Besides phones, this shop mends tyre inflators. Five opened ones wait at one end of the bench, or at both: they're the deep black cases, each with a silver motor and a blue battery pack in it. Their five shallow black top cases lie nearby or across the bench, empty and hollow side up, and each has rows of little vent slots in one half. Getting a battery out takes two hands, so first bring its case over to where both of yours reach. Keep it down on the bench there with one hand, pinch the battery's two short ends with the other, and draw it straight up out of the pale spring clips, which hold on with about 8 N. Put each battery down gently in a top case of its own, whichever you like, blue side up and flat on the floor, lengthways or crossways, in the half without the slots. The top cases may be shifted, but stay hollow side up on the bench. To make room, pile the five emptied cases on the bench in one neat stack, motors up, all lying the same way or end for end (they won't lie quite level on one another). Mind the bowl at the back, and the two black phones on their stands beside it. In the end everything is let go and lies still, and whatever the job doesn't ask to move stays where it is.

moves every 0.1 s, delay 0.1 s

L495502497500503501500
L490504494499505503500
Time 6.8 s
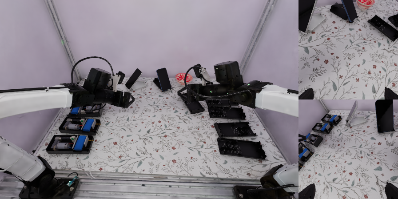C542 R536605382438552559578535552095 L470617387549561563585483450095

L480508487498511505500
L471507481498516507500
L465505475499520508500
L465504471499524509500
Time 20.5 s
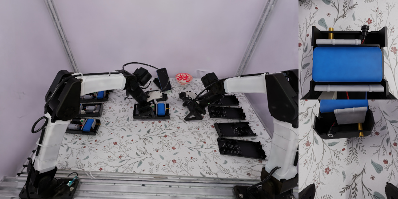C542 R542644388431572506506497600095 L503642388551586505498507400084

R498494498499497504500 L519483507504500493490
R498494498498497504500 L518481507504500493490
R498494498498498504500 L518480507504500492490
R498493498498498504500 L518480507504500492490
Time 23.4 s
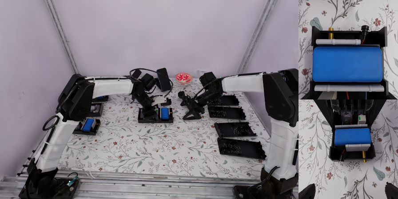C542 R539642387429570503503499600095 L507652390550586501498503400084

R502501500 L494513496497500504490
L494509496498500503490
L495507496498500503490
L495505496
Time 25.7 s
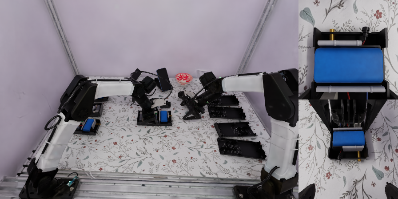C542 R539642388429570503503499600095 L506655389548588499498500400093

R498501499 L500493501501499499500
R496501500 L500489502
R497500500 L500489502502500498500
R494500500 L498488502502500495500
R491500500 L495489501501500493500
R490500500 L496487501501500492500
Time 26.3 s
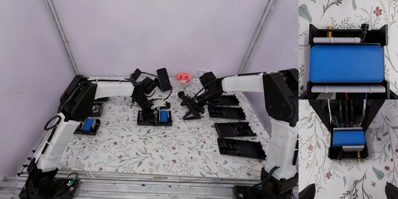C542 R539642388429570503504499600095 L505656388548588499498500400093

R488500500 L498484504502501490500
R487500502 L499484504501501490500
R487500504 L499485503501501489500
R488500505 L500485504501501490500
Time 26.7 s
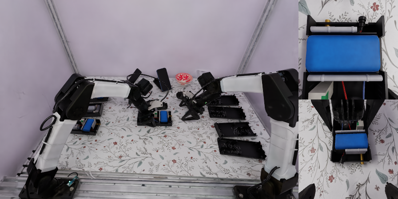C542 R537642386429571502503501600095 L503657387553585499499499400093

R488500506 L500484503502501490500
R487500507 L501483504502501490500
R485500507 L500484503502502490500
R484499508503500501500 L500484504502502490500
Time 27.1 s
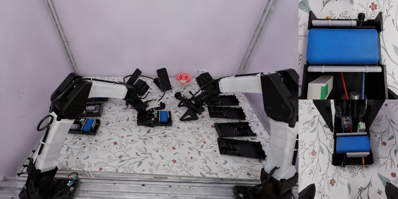C542 R535642385429571501503502600095 L502657387557582499499499400093

R486498509503500501500 L501484504501502491500
R486497510504501501500 L501485503501501491500
R486497510503501501500 L501484503501501491500
R484497509503501501500 L499485502501501491500
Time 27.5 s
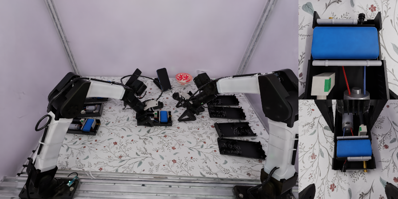C542 R533643385429571501503502600095 L501657388561579498498499400093

R483497508503500501500 L499485503501501491500
R484497509503500501500 L500484504502501491500
R484497509504500501500 L500484503502501491500
R484497510504501501500 L500485503501502490500
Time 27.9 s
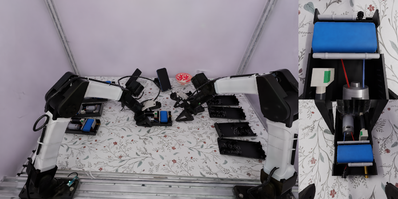C542 R529643385429571501503502600095 L499657388564576498499499400094

R484497509503501501500 L499485503501502490500
R483497509503501501500 L499485503501502490500
R486497509503501501500 L500485503502501491500
R486497510503501501500 L500484502502502491500
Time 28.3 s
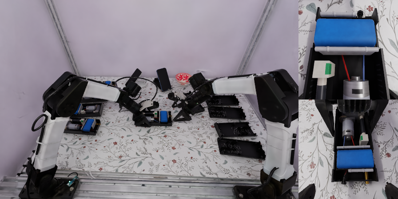C542 R527643385429571501503502600095 L498657388568573498499498400094

R486497509504500501500 L500483502502502490500
R484497510504500501500 L499483503501502489500
R486497509504500501500 L499484503501501491500
R485497509503500501500 L499486503502501491500
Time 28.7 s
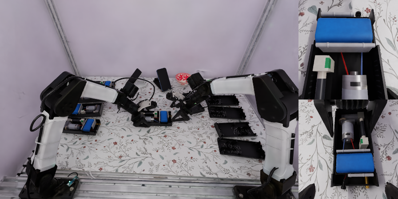C542 R525643385429571501503502600095 L496657388572569498498498400094

R485496509503501501500 L500487502502501490500
R485497509503501501500 L499489502501502490500
R486497508503501501500 L500490504501501491500
R489497508504500501500 L501490503501501493500
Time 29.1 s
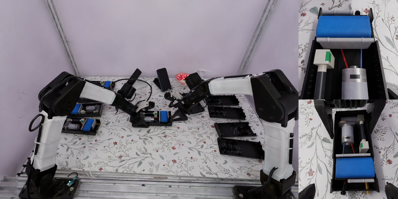C542 R523643385429571501503502600095 L495657388575566498498499400094

R491497509504501501500 L502490502501501494500
R492497509504500501500 L503491501500501495500
R492496509504500501500 L503490501500501496500
R492497508504500501500 L502491501500501496500
